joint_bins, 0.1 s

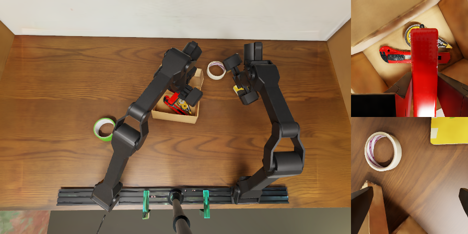R joints 2 103 87 -50 0 63, 430 -236 154, 41 2 -91, -80 -48 -37, 84. L joints -34 132 131 -85 1 5, 381 -9 145, 7 -6 -100, -63 -78 0, 18. Camera 23 38 895, 33 -5 -94, -2 -100 4

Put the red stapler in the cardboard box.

128 128 128 128 128 128 255 128 128 126 130 128 128 0
